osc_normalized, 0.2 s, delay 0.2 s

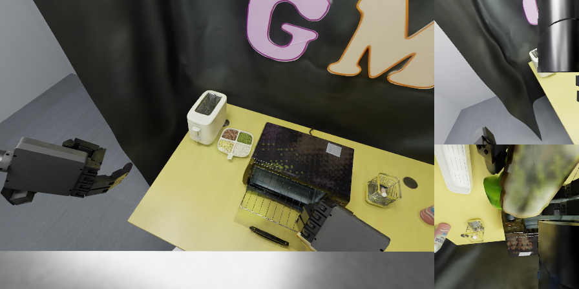R 187 -344 191, 37 -57 -74, -93 -19 -31, 87, tips -104 -27 156, -158 -125 148, -131 -142 152, -52 -80 41, -34 -101 42. L 354 402 364, 90 29 -33, 29 -96 -4, 163, tips -105 6 160, -199 182 118, -177 207 118, -47 84 40, -29 104 40. Base. Camera 36 0 850, 59 0 -81, 0 -100 0

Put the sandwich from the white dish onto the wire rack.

[0.032, 0.065, -0.001, 0.052, 0.002, 0.099, -0.01, 0.000, 0.000, 0.000, 0.000, 0.000, 0.000, 0.000, 0.000, 0.000, 0.000, 0.000, 0.000, 0.000, 0.000, 0.000, 0.000, 0.000, 0.000, 0.000, 0.000, 0.000, -0.93, 0.000, 0.000, 0.000, 0.000, 0.000, 0.000, 0.000, 0.000, 0.000, 0.000, 0.000, 0.000, 0.000, 0.000, 0.000, 0.001, 0.000, -0.001]
